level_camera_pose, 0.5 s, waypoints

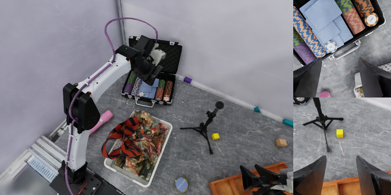R 368 608 111, -7 19 98, 100 1 7, 50. L 3 603 518, 36 84 40, 71 3 -71, 60. Camera 786, 0 83 56, 100 0 0
R592652278493519598600501507050 L501651379536584540571503429060

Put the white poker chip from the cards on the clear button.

L493673384536588533568500426060
